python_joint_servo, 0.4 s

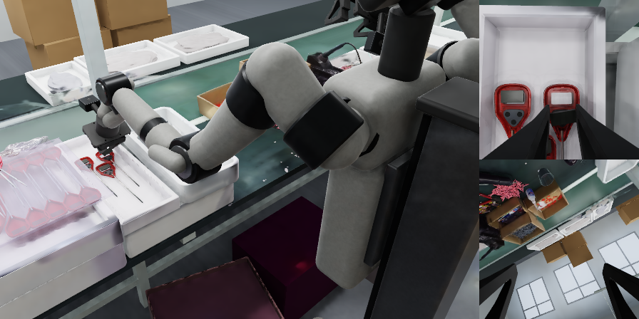R joints 48 68 127 -142 27 -40 -85, 277 -254 434, 77 3 -63, 30 86 41, 89. L joints -31 1 7 -76 6 76 -2, 634 234 125, 49 1 -87, 3 -100 1, 27. Camera -298 552 726, 63 -53 -57, -65 -76 0
right.servo_j([0.831, 1.195, 2.219, -2.476, 0.478, -0.698, -1.491])
right.gripper.move(0.089)
left.servo_j([-0.541, 0.011, 0.115, -1.320, 0.101, 1.332, -0.035])
left.gripper.move(0.027)

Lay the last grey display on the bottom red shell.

left.servo_j([-0.556, 0.014, 0.114, -1.325, 0.102, 1.326, -0.040])
left.gripper.move(0.023)
